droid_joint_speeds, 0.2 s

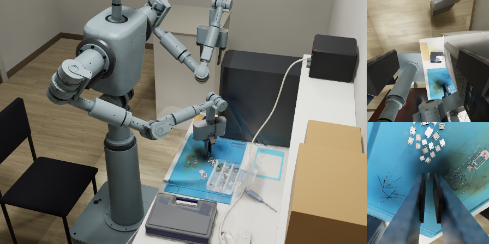R joints 150 -115 -143 -41 33 93 102, 379 121 17, -3 3 -100, -75 -66 0, 10. L joints 27 103 48 120 -103 138 -1, 267 484 313, -3 -2 -100, 100 -3 -3, 88. Camera 836 -1473 1315, -28 77 -56, 94 34 0

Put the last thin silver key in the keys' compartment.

[0.02, 0.01, -0.18, 0.08, 0.15, -0.12, 0.04, 0.89, 0.00, 0.00, 0.00, 0.00, 0.00, 0.00, 0.00, 0.00]
